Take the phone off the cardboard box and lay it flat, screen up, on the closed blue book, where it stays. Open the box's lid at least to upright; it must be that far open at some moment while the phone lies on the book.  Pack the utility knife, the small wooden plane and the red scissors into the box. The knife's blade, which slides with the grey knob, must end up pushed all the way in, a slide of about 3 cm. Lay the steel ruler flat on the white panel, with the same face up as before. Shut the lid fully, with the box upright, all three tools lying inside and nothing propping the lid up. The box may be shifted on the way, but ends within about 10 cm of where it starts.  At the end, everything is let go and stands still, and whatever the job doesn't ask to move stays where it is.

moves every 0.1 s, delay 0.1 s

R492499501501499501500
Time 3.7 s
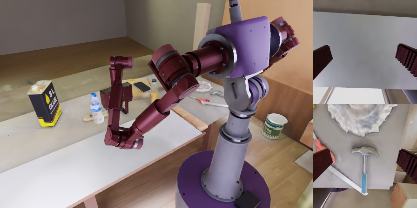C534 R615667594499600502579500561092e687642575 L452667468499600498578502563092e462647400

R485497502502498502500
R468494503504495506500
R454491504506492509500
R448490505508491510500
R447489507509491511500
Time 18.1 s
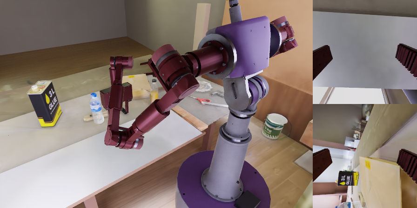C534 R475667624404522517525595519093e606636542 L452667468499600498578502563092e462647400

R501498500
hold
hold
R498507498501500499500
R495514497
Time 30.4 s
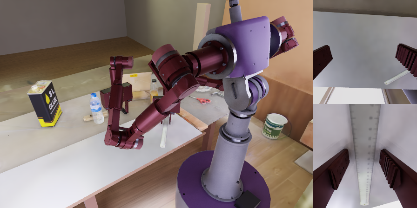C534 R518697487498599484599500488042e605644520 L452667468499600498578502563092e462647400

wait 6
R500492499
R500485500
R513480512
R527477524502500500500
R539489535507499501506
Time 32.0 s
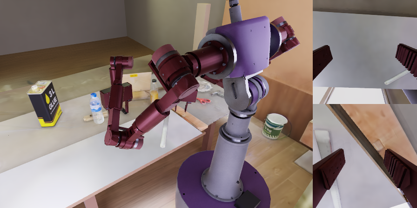C534 R547689513493599510600507496060e626655534 L452667468499600498578502563092e462647400

R544499545524495501512e536512514
R543498545526494501510e538512509
R543498544527495501511
R544499545527495500509
R544500546526495499510e544504520
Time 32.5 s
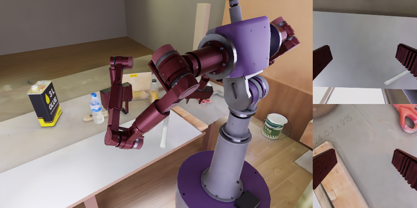C534 R570688537489583554599507510080e646659546 L452667468499600498578502563092e462647400

R544501545524495498507e551504514
R543505542520496498506
R540508540517496498500
R528510528509498499500e548500501
R518511515e538503490
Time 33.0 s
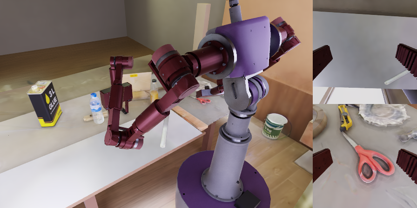C534 R590691558486561578598499518091e668659555 L452667468499600498578502563092e462647400

R508506507
R503502502
hold
hold
R502507497500504500500
R504514494500509500500
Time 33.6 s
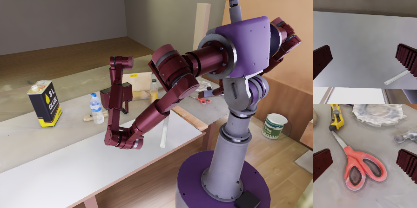C534 R592693559487561578599500516091e676660550 L452667468499600498578502563092e462647400

R502518494500508500500e503512466
R501520496500505500500e510512464
R503517497
R501510499
R500504500e506503486
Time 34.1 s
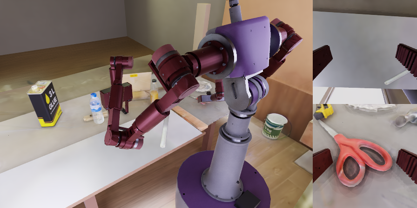C534 R593701558494561579600500507091e677664540 L452667468499600498578502563092e462647400

Re506503486
hold
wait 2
R500501499
R500502500
R500501500500500500471e505502486
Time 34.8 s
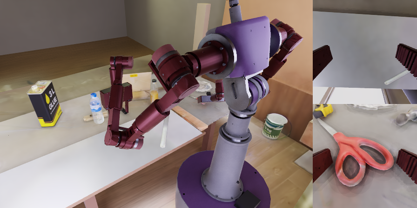C534 R593701557494561579600500507091e679665537 L452667468499600498578502563092e462647400

R500501500500500500471e505502486
R501502499499500499485
R500500499500500499485
R500500499500500500485
R503499497
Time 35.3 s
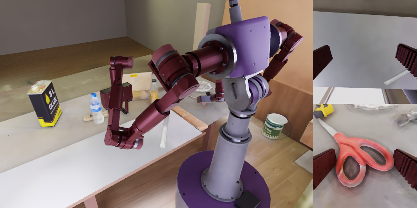C534 R593701558494561579600500507079e680665532 L452667468499600498578502563092e462647400

R507496494
R507491493e512502476
R506488494e513503470
R506484495
R503479497
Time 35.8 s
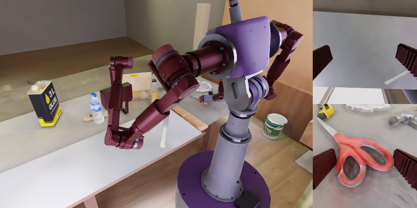C534 R596697554494562578600499508079e684666526 L452667468499600498578502563092e462647400

R500482499e501501485
R499487500e503501480
R501494499
hold
hold
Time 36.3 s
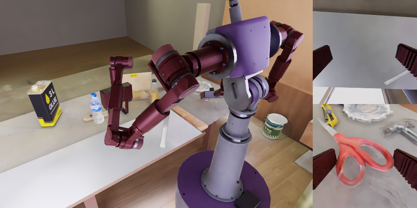C534 R596691554495562579600499507079e683666522 L452667468499600498578502563092e462647400

hold
R491497504500499500490
R484495508500498500490
R466489517500495501490
R452485524500492501490e470502510
R444482528501489502490e468500516
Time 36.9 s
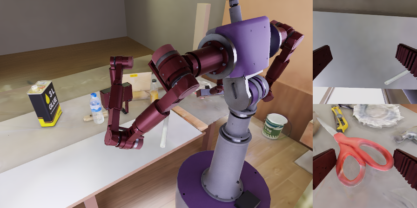C534 R583687561488562578599500515079e676666526 L452667468499600498578502563092e462647400

R442482528501487502490
R442483528501485501490
R442484527501483500490
R440484527502480500490
R439485527502479500490
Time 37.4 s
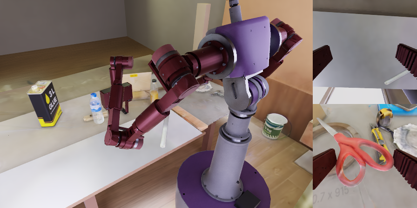C534 R551679574464560571589500546078e662664540 L452667468499600498578502563092e462647400

R440488526502477498490
R439489525503476498490
R439494523502475497490e481486525
R439496523502474496490e477486521
R438497523502475496490
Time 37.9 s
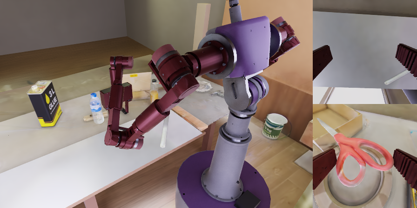C534 R518675587438561550558492581078e650656556 L452667468499600498578502563092e462647400

R437498522502475495490
R438500520502476495490e457477515
R438504520501478495490e443490480
R440506518500481495490
R443511514499483495490
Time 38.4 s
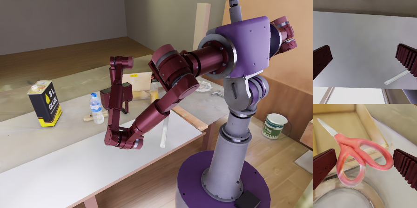C534 R486677600429567523516483597078e627645558 L452667468499600498578502563092e462647400

R457509506498491498490
R472513495496498500490e451476455
R487507497
R495501495
hold
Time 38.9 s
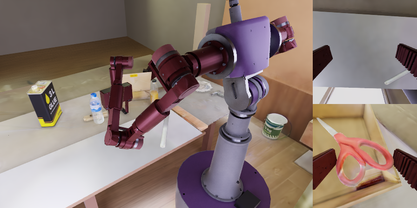C534 R472680601428568516507485599078e603636539 L452667468499600498578502563092e462647400

hold
hold
R498508499
R496516498
R495527497499501500490
R493533496
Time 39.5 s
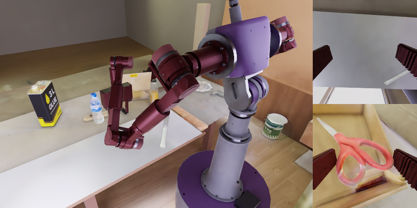C534 R471686602428568517509485598078e602636538 L452667468499600498578502563092e462647400

R495526495
R496515497499501501490e496496497
R498507499499500501515
R499501500499500500515
R500500499500500500506
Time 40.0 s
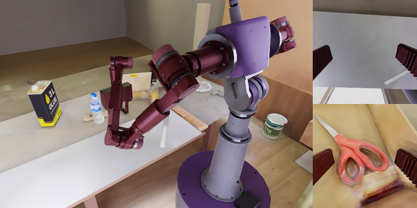C534 R470695601428567516509486599089e600633536 L452667468499600498578502563092e462647400

hold
Re502502504
Re502502504
hold
hold
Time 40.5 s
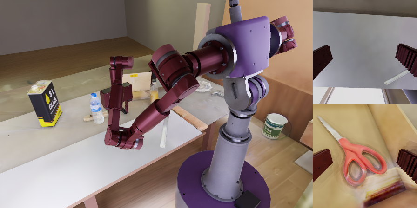C534 R470694600428567516509486599092e599633535 L452667468499600498578502563092e462647400

hold
hold
hold
hold
R500492500
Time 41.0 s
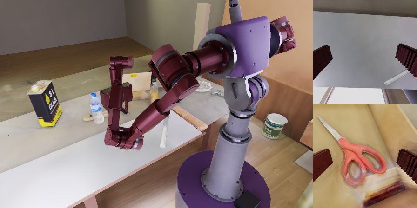C534 R469694600428567516509486599092e600634534 L452667468499600498578502563092e462647400

R500484500
R511470500500501500500
R523460498499501500500
R542470496496507501494e526531479
R557481498493514502494e537539478
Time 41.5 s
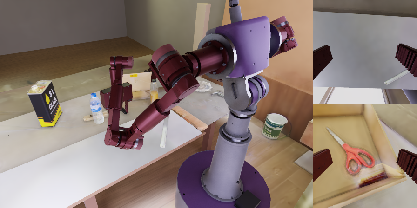C534 R479678600428566518515489598089e604639527 L452667468499600498578502563092e462647400

R562491500493517501490
R564500502492520500491
R564507503493523499488e536526477
R564511504494525498490e540525484
R566514505496524497488
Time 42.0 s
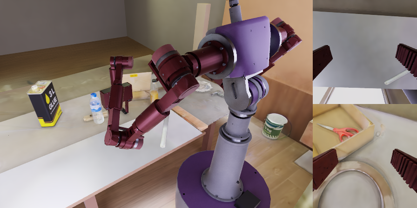C534 R514679602439570536553503585073e621654513 L452667468499600498578502563092e462647400

R565513504497524497490
R564511499499522497490e535515481
R563509497500520497493e543517491
R563511496501517496493
R559510493501514497495
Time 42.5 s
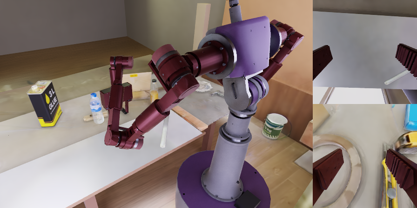C534 R548684602461574555582501557056e639661504 L452667468499600498578502563092e462647400

R541511494500508499500e537510497
R524511496e535510511
R512506500
R503502500
R500500499
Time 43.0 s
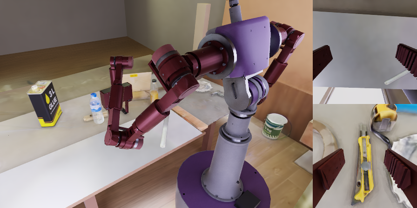C534 R560688600466574557586500551055e651664501 L452667468499600498578502563092e462647400

hold
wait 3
R500504500500499499486
R500507500500498499486
R501510499500497500475
R502513499500497500478e517504508
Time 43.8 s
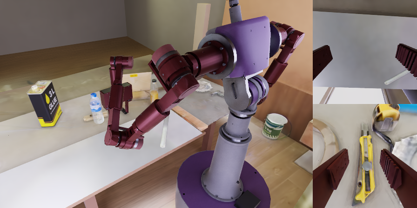C534 R560690600464574557585500553030e652664501 L452667468499600498578502563092e462647400

R503515500500497499478e516504509
R503516500500497499483
R501514500500499500494
R500511500
R500506500
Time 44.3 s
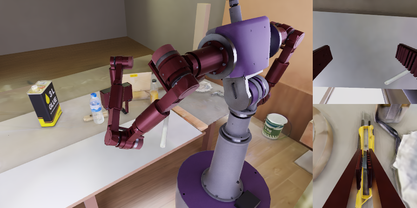C534 R560697600463574555583500556005e657665503 L452667468499600498578502563092e462647400

hold
hold
hold
R502502499
R503505498
R507504492
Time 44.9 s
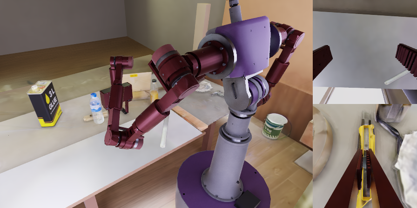C534 R560697600462573556583500556004e659665502 L452667468499600498578502563092e462647400

R511502485
R512502482
R512502483
R508503489
R504503494
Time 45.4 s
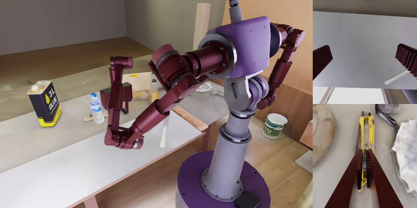C534 R565697593462573556583500556004e663665497 L452667468499600498578502563092e462647400

R503494496
R503486497
R499483501500502500515
R495484506500503500515
R492487509500504500527e486501510
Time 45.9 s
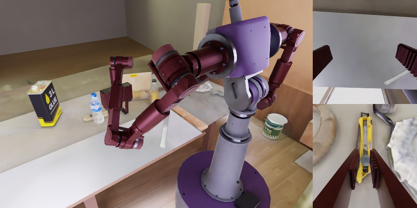C534 R566692593464575556584499554019e661665496 L452667468499600498578502563092e462647400

R491491510500504500523e487501512
R492494508501503500518
R494495506501502501512
R497498503
hold
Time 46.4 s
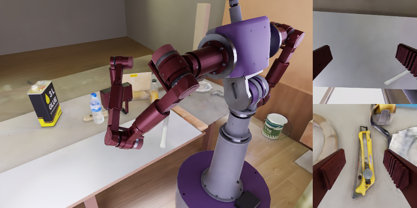C534 R563689596467574558587500550053e656665500 L452667468499600498578502563092e462647400

hold
hold
R503502498500499499488
R505506496499498499488
R506509494499497500473
